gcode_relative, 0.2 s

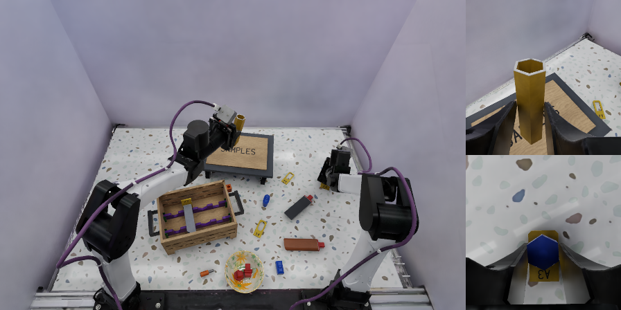R 446 -395 19, 66 -32 -68, -44 -90 -1, 35. L 485 -7 265, 77 -63 -6, -63 -77 -7, 30. Camera -110 21 871, 62 -2 -78, -2 -100 2

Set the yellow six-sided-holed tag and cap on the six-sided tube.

T1 G91 G1 X-1.3 Y-0.4 Z7.2 A-0.4 B0.5 C-0.4 S0.5
T2 G91 G1 X0.0 Y0.0 Z0.0 A0.0 B0.0 C0.0 S0.0
